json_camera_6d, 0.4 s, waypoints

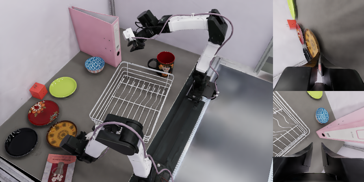R -36 -235 1266, -79 44 43, -40 -90 17, 32. L -306 238 1100, -35 -19 92, 48 80 35, 6. Camera 1031, 0 -63 -78
{"right": {"position": [-0.036, -0.235, 1.266], "rotation": [-0.456, 0.039, -0.889, -0.404, -0.899, 0.167], "gripper": 0.032}, "left": {"position": [-0.306, 0.238, 1.100], "rotation": [0.805, -0.562, 0.187, 0.481, 0.805, 0.348], "gripper": 0.006}}

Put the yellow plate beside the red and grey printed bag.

{"right": {"position": [-0.036, -0.234, 1.266], "rotation": [-0.448, 0.051, -0.893, -0.413, -0.897, 0.156], "gripper": 0.032}, "left": {"position": [-0.308, 0.241, 1.103], "rotation": [0.819, -0.543, 0.186, 0.458, 0.813, 0.360], "gripper": 0.000}}
